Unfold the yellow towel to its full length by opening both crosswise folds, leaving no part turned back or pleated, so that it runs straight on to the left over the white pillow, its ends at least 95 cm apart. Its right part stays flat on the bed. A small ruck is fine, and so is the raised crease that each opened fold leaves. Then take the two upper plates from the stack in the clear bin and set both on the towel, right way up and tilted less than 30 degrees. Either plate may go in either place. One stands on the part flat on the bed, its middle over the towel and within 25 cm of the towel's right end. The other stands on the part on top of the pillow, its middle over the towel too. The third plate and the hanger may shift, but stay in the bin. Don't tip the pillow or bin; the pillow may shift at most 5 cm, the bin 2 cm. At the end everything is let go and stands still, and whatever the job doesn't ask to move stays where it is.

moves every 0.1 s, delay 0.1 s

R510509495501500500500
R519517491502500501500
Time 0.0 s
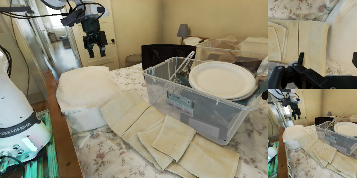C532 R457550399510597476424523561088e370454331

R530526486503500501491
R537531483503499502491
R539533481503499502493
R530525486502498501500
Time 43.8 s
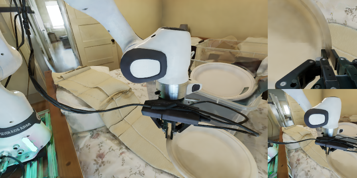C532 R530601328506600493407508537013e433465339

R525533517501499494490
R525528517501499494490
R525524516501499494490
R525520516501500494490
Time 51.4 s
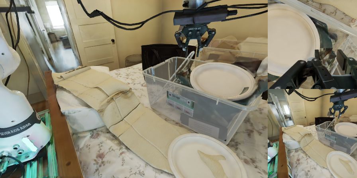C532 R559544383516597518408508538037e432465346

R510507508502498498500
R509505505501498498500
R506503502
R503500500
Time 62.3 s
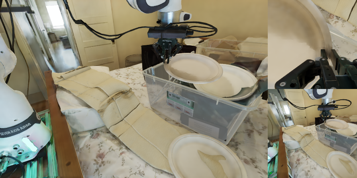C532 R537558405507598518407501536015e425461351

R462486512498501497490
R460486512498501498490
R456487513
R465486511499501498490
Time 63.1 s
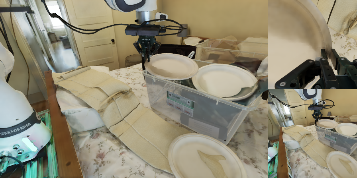C532 R515558412504599513407499536015e411456350

R464487511499501498490
R462487511498501498490
R457487513498501498490
R465487511498501498490
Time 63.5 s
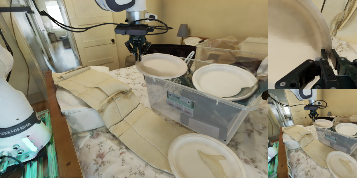C532 R503558416503599512407499536014e405454349

R463487511498501498490
R462487510498501498490
R457487512497501499490
R465487509
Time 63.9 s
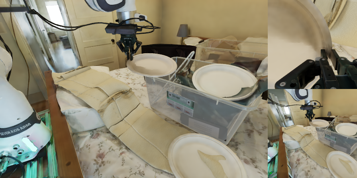C532 R493558421502599510407499536014e399453348

R462486509
R460487509497501499490
R455487510497501500490
R463487508
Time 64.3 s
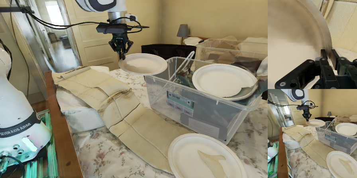C532 R482558425501600508407499536014e394453346

R462487509
R460488510498501500490
R454489512497501500490
R463488510
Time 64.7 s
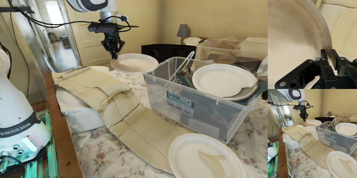C532 R471558428501600505407499536014e390452345

R461489511499502500490
R460490511499502501490
R454491513
R463491511
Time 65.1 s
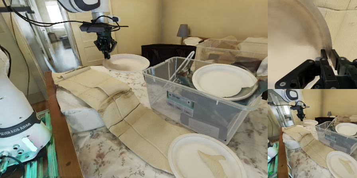C532 R461559431500600503407499536014e387452344

R461491512
R459492512
R454494514
R463493511
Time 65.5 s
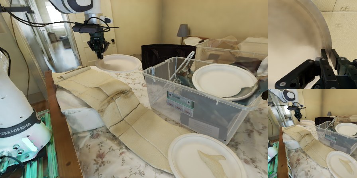C532 R449560435498600502407498536014e383452344

R462494512
R461495513
R457496516
R466495514
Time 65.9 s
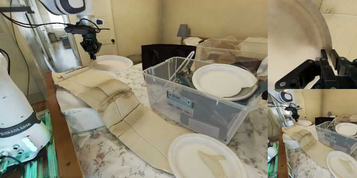C532 R437562438498600500407498536014e380452343

R465496515502501498490
R464497516502502498490
R459499519503502498490
R467498517503502498490
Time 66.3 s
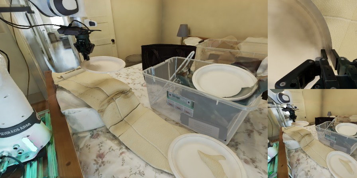C532 R426563442498600499407498536014e378453342

R466499517503501498490
R464500518503501499490
R459501521503502499490
R466500518503502499490
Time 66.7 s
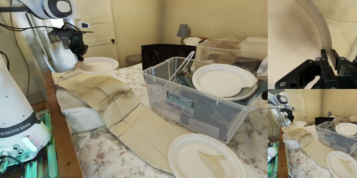C532 R415565445498600499407499536014e377453342

R465501519503501499490
R463503520503501499490
R458505523503501500490
R466503520503502500490
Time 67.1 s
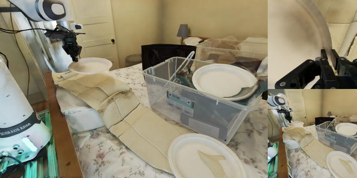C532 R405568448500600500407500536014e376453343

R471512519503502500490
R477519517503501500490
R480524516
R485520513
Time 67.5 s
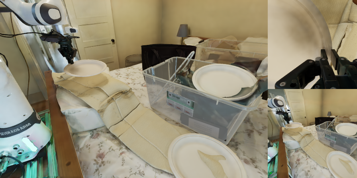C532 R396573451499600501407499536014e377453346

R491518511
R496515510
R498513509
R499511509
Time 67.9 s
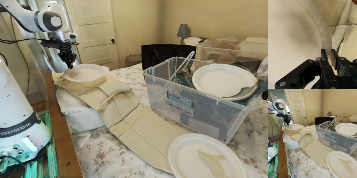C532 R393580452498600500407498536014e381453351

R499508509
R499505509
R500504509
R500503508
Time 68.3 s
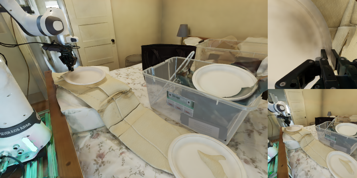C532 R393585452498600500407498536014e384454354

R500504508
R500501508
R500498508
R501497508
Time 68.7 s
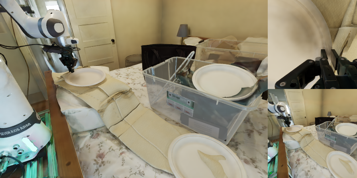C532 R393587453498600500407498536014e385454355

R501496508
R501496507
R500497505501501500523
R500497503500501500523
